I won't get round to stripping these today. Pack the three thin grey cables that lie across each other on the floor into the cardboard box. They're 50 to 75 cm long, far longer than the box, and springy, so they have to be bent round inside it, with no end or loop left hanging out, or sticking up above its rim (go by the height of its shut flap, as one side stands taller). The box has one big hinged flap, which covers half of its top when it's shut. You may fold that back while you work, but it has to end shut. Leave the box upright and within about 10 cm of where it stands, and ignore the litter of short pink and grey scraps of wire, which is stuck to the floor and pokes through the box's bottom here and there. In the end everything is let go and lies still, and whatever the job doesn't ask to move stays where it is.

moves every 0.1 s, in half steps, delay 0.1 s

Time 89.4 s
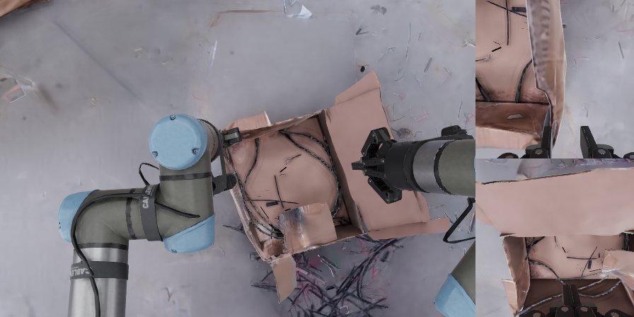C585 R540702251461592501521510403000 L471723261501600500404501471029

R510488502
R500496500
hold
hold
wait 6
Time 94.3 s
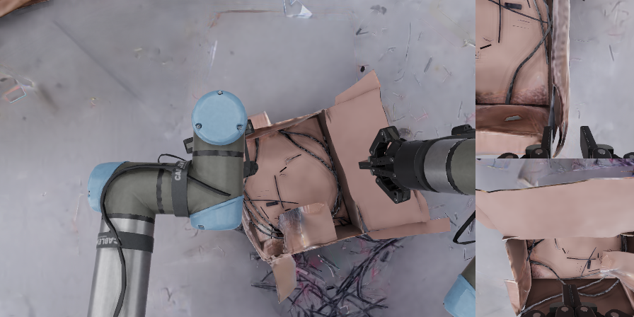C585 R542700252460592502521511403000 L473725263487599492406485470029

L498508500
L498508498
L498508498
L498508498
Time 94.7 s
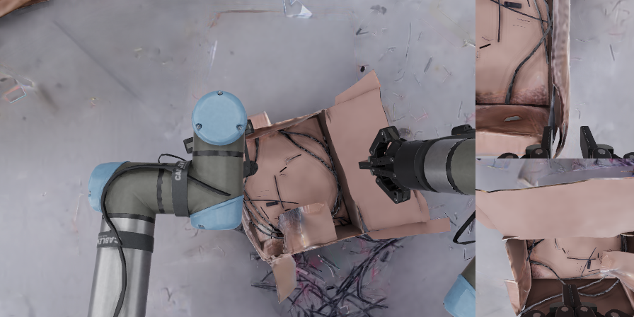C585 R542700252460592502521511403000 L473726263487599492406485470029

L496508499
L496508499
L496508499
L496508497
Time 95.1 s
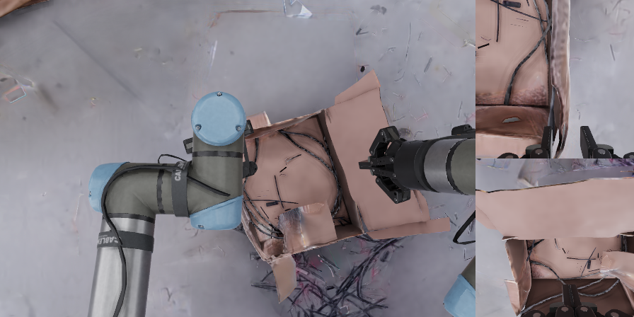C585 R542700252460592502521511403000 L472727263487599493406485470029

L496508497
L496510497
L498508500
L498508500
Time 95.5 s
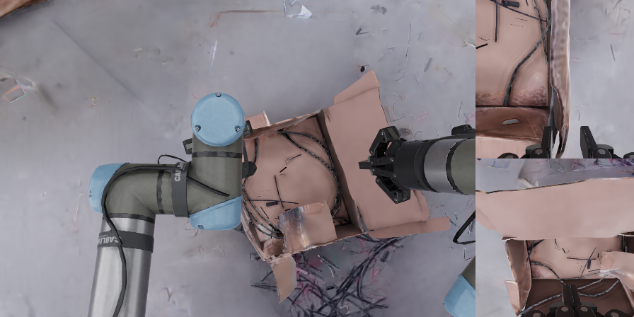C585 R542700252460592502521511403000 L472728263487599493406485470029

L498508498
L496508497
L496508497
L498506500
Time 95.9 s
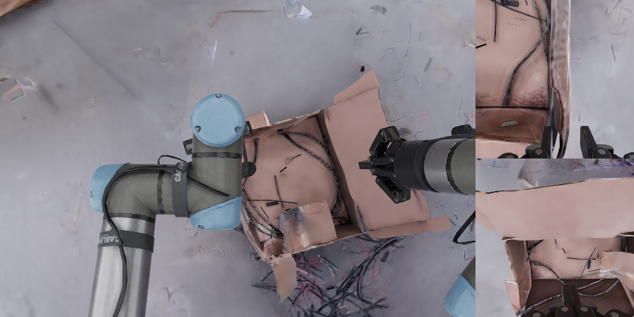C585 R542700252460592502521511403000 L472729263487599492406485470029

L498506500
L498508500
L498508498
L498510498
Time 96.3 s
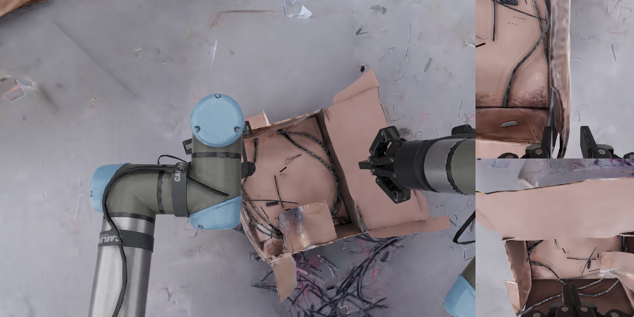C585 R542700252460592502521511403000 L471729263487599493406485470029

L498506498
L498506500
L498506498
L498508498
L498508498
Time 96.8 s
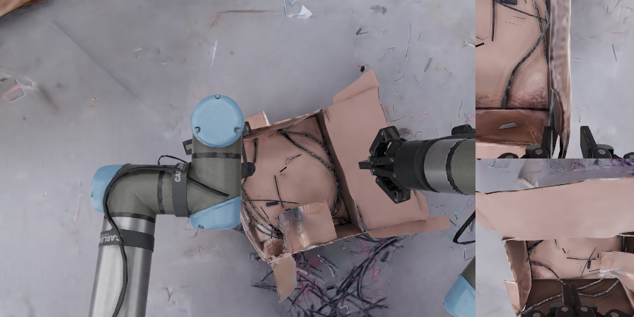C585 R542700252460592502521511403000 L471730263487599492406485470029

L498508500
L498506500
L498506498
L498506498
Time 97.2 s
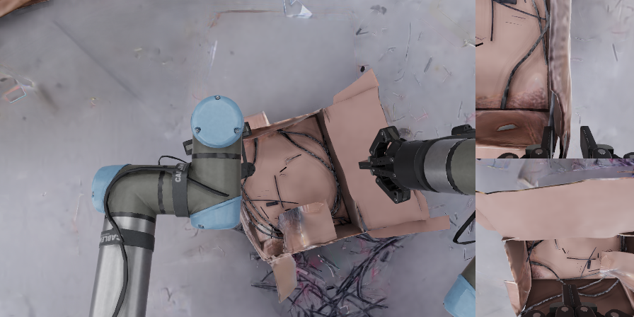C585 R542700252460592502521511403000 L471731263487599492406485470029

L498508498
L498508498
L498510498
L498508498
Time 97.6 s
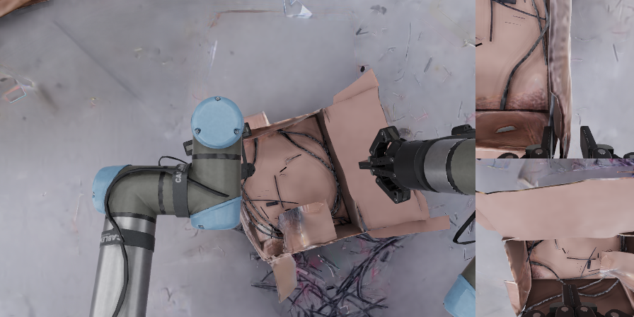C585 R542700252460592502521511403000 L471732262487599493406485470029

L498506500498500500500
L498506498
L498508498
L498508498
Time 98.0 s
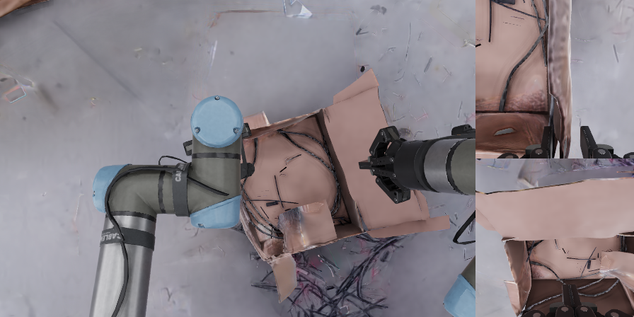C585 R542700252460592502521511403000 L471733262487599492406485470029

L498508498
L498506498
L498506498
L498508498498500500500
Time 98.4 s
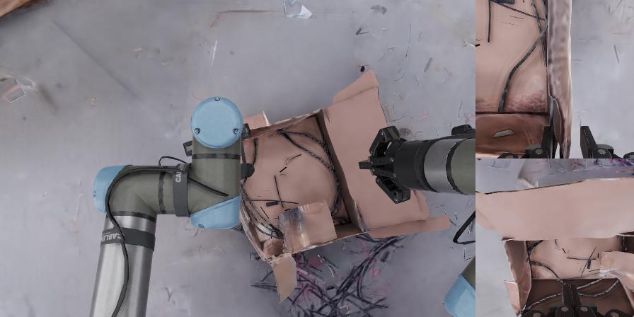C585 R542700252460592502521511403000 L471733262487599492406485470029

L498508498
L500504500
hold
hold
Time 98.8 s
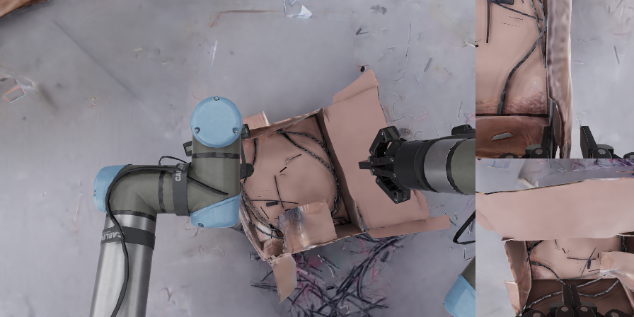C585 R542700252460592502521511403000 L471734262487599491406485470029

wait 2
L500502500
L500504500
L498506500
L498506500
L498506498
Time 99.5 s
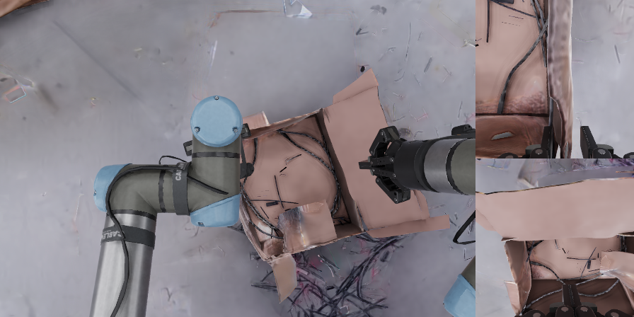C585 R542700252460592502521511403000 L471735262487599491406485470029

L500506498
L498508498
L498508500502500500500
L498508498
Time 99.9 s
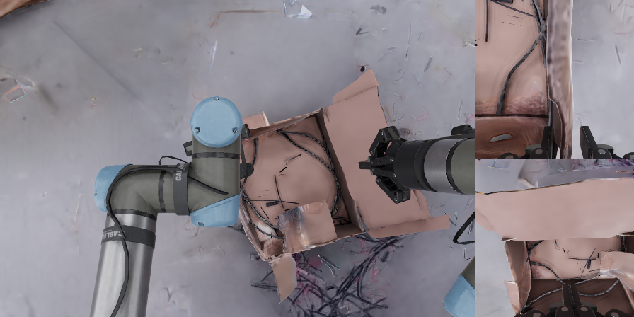C585 R542700252460592502521511403000 L470736262487599491406485470029

L498506498
L498504498
L498504500
L498504500
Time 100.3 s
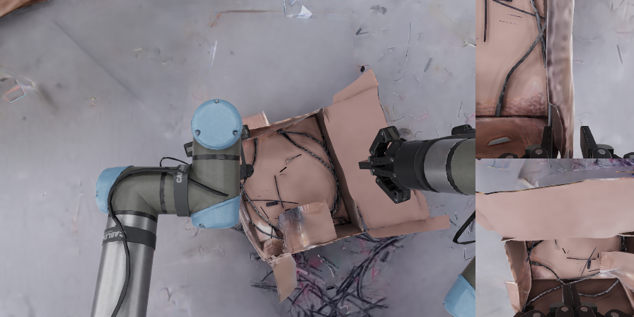C585 R542700252460592502521511403000 L470737262487599492406485470029

L498506500
L498506500502500502500
L498508498
L498506498
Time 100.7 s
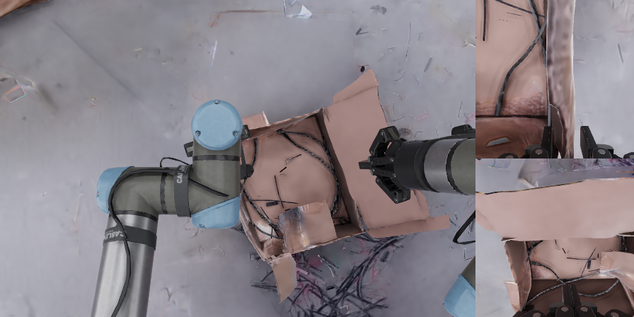C585 R542700252460592502521511403000 L470738262486599493406485470029

L498506498
L498506500
L498508498
L498506498
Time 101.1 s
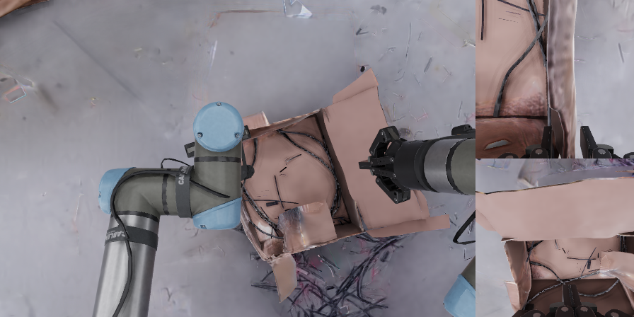C585 R542700252460592502521511403000 L470739262486599493406485470029

L498504498
hold
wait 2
R487508502
R473516501
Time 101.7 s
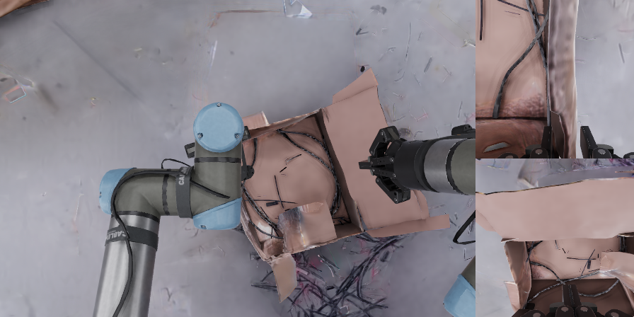C585 R541700252460592502521511403000 L470739261486599493406484470029

R439538498500494500500
R417552496502492500500
R397566496502488502500
R393566498502490502500
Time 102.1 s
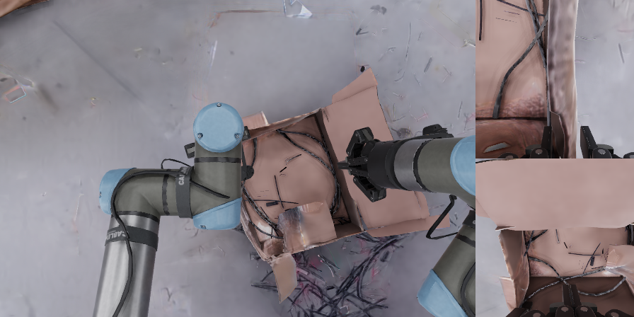C585 R528708252459591501524512404000 L470739261486599493406484470029

R389570497502490502500
R389566497502490502500
R397568496506490503500
R405568496507492503500
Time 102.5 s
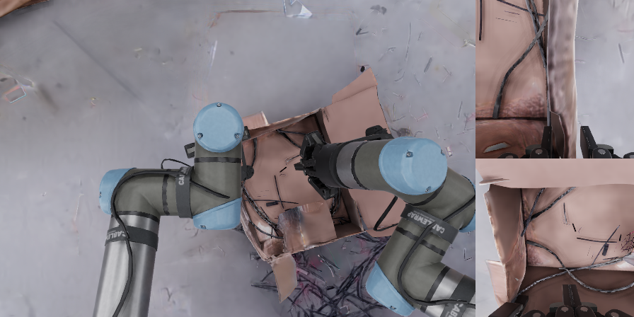C585 R509721251458591500530514406000 L470739261486599493406484470029

R422572493515496505500
R432572493517498505500
R443576491521500506500
R443576491521500506500
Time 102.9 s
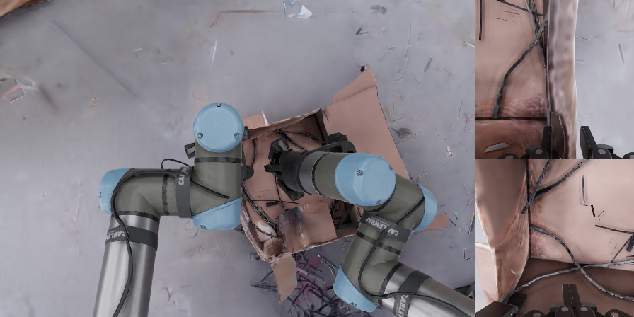C585 R496733250455589508531525408000 L470739261486599493406484470029

R447572492519500506500
R451568492517500505500
R458558494514500503500
R464550495512500502500
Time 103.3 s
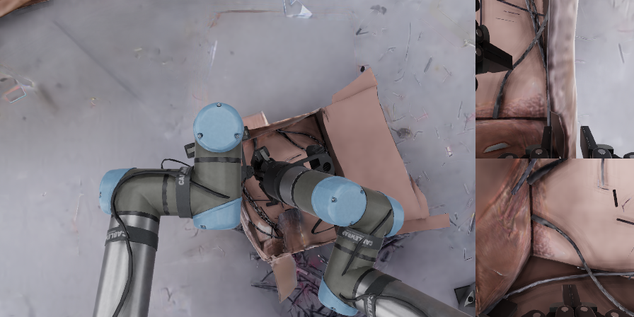C585 R486745249451585519530537412000 L470739261486599493406484470029

R468540496508500500500
R468536496508500502500
R474532497506500501500
R478530498506500501500
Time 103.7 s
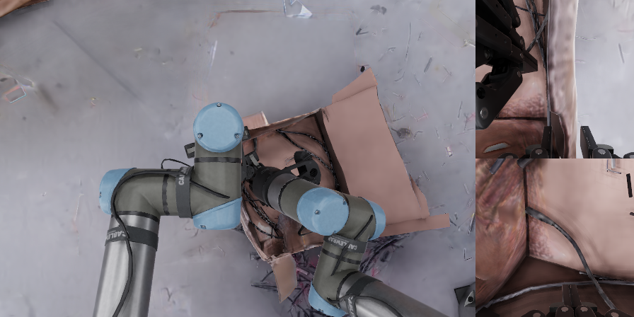C585 R481752249451584523530541414000 L470739261486599493406484470029

R486526499
R488522500
R494518501
R492516500
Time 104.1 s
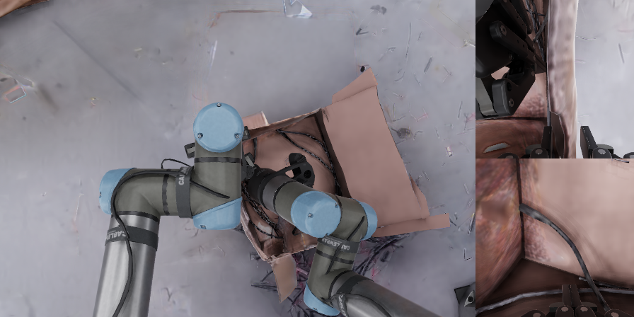C585 R479756249451583525529543414000 L470739261486599493406484470029

R496514499
R496512499
R498506500
R498504500
